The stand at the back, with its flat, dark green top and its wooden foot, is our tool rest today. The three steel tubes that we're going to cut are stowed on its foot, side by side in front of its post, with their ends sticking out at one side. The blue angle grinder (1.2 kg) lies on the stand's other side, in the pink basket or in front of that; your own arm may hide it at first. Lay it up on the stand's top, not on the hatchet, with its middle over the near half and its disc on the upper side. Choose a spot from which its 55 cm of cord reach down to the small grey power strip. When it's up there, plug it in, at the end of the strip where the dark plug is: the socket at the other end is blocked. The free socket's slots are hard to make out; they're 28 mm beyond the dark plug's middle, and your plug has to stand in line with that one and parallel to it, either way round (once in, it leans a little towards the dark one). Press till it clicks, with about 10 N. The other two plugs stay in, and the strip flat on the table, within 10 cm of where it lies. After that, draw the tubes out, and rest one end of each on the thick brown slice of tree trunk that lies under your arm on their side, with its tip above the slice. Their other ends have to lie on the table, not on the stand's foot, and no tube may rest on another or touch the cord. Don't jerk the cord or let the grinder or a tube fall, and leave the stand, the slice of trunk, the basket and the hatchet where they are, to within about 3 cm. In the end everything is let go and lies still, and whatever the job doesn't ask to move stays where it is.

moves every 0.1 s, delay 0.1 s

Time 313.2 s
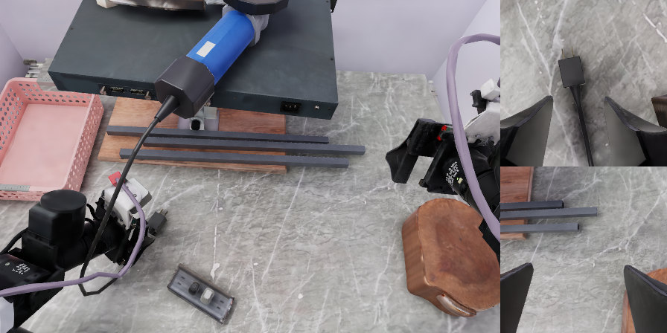C559 R579620326495548588599513498089 L460665308552560561577499436052

hold
hold
L503503507500499500493
L505507513500498500493
L507511519500496500495
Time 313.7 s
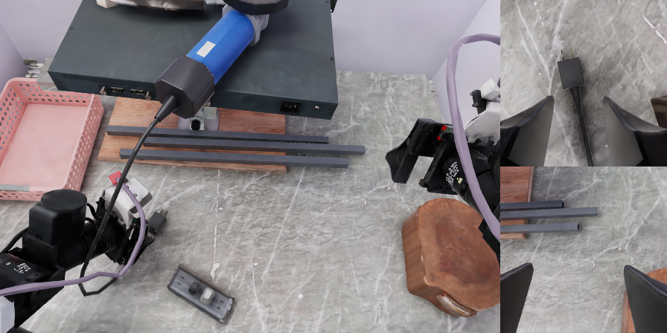C559 R579620326495548588599513498089 L461666309552560561577499436048

L508508522502495500500
L507499520505496499500
L507495522506495499500
L506494522506495499500
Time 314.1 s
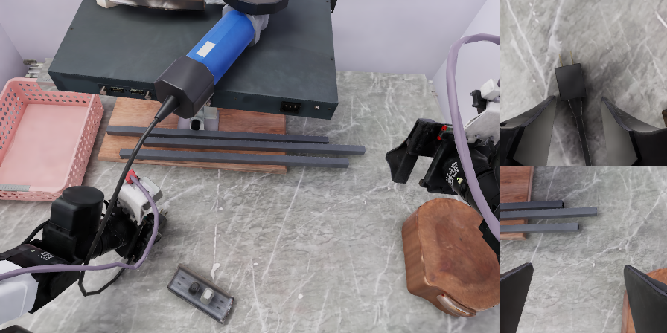C559 R579620326495548588599513498089 L462672312550563559577498437046

L506497520504495499500
L505495519504495499500
L504491517505496498493
L504489515505497498493
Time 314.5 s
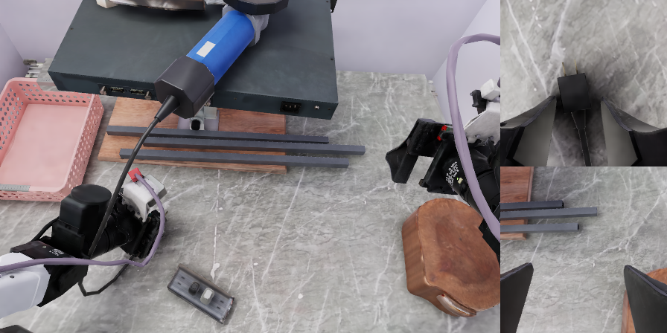C559 R579620326495548588599513498089 L463674314549563560579498438045

L504490513505497499489
L503492511504497499493
L502494510503497499492
L501496509502497499500
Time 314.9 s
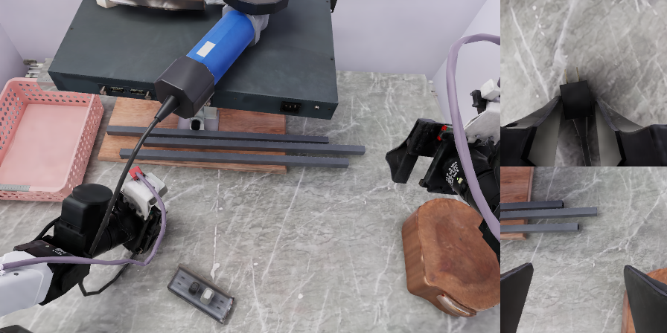C559 R579620326495548588599513498089 L464674316549561562579499439034

L501497507502497500495
L501498507502498500500
L500499506502498500500
L500500505
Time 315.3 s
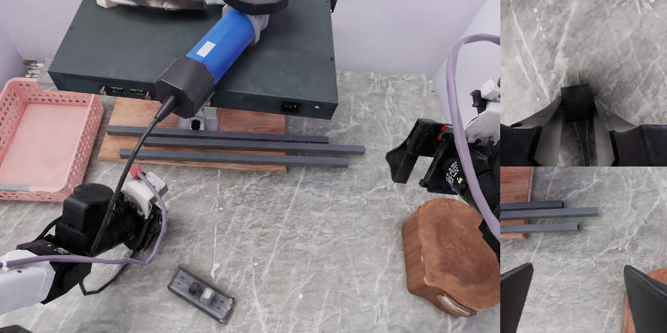C559 R579620326495548588599513498089 L464674316549561562579499439029

L500500504
L500499503
L499499503
L499499502
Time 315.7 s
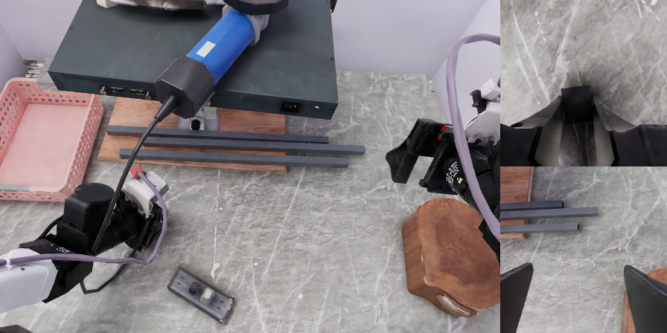C559 R579620326495548588599513498089 L465674317549560563579499439029

L499500502500498500471
L499500502500498500471
L499500501500498500475
L500500501500498500475
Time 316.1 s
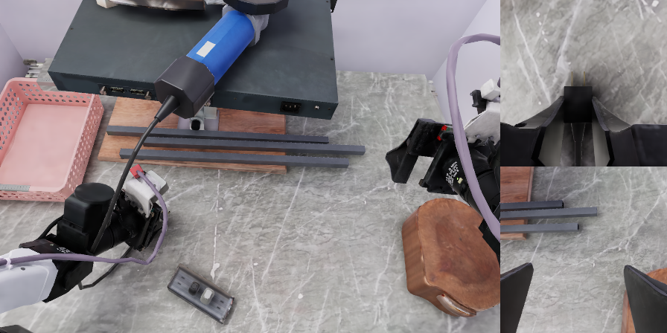C559 R579620326495548588599513498089 L464674318549560563580499439025

L500500500500499500475
hold
hold
hold
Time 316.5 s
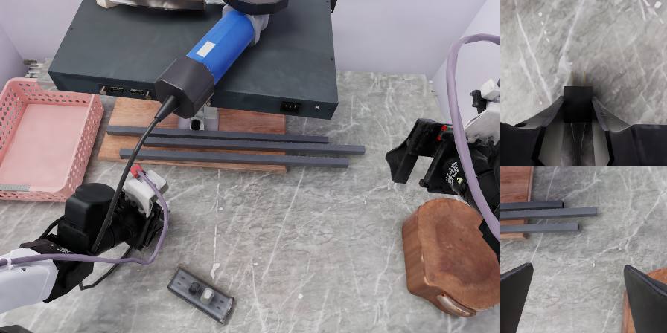C559 R579620326495548588599513498089 L464674318548560564580499441025

hold
L500487499499499500490
L501475498498499499490
L502472496493495498490
L504471496489491496490
L504482492483488495490
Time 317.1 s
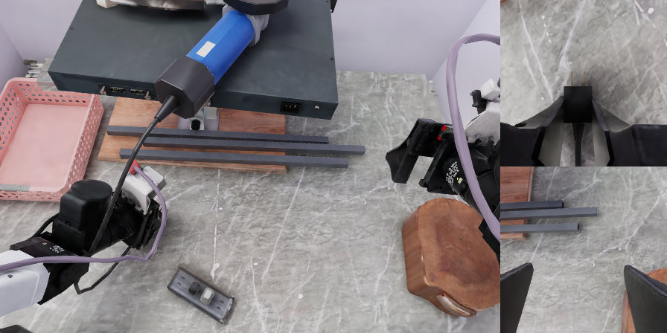C559 R579620326495548588599513498089 L465669317547560564582497442025

L502494485477485495490
L500498483475483494490
L501496483475482493490
L502494484476482493490
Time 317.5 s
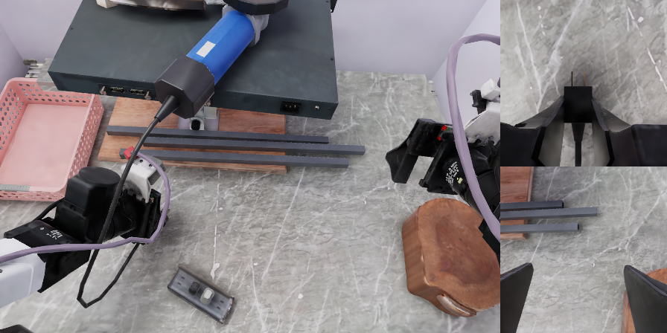C559 R579620326495548588599513498089 L466666314543569558588483455025

L502495484475482493490
L503496483475482493490
L503496483475482493490
L503496482475482493490
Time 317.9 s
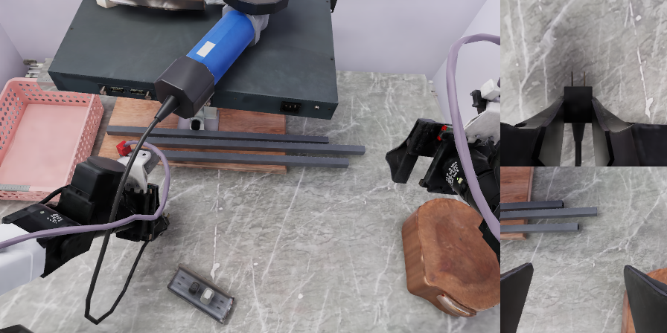C559 R579620326495548588599513498089 L467665311539578549592469476025

L504494482475482493490
L505493481475482493490
L505493480474483493490
L506493479474483493490
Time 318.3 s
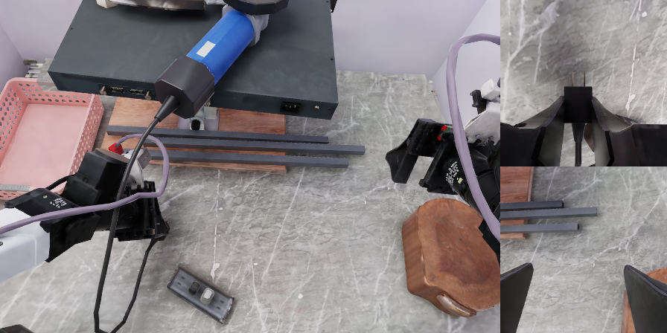C559 R579620326495548588599513498089 L468664308535585539593462500025

L507493478474483493490
L507493478474482493490
L507492478473482493490
L508491477473482493490
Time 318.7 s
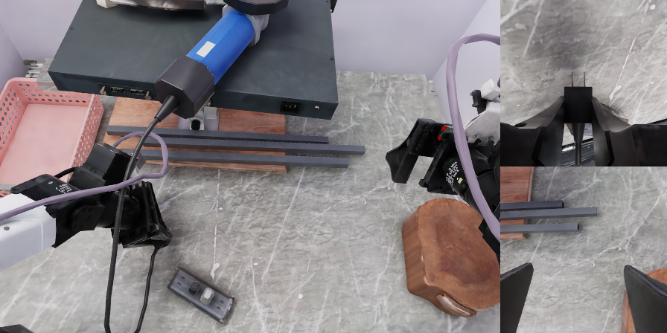C559 R579620326495548588599513498089 L470664303534590526589460523025

L508491477473482494490
L509490476473482494490
L509490476473481495490
L510490475472481495490
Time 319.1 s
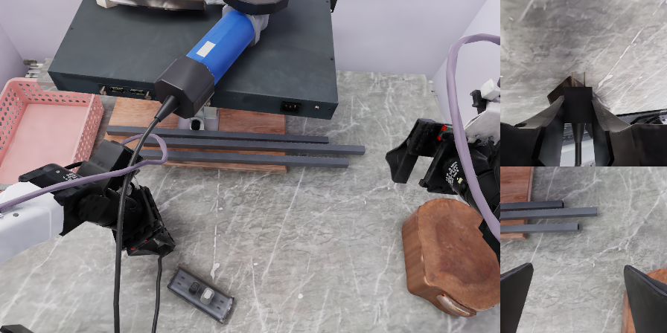C559 R579620326495548588599513498089 L472663299535593512581464546025

L510490474472481495490
L511490474472482496490
L512489473471482496490
L512488475473483496490
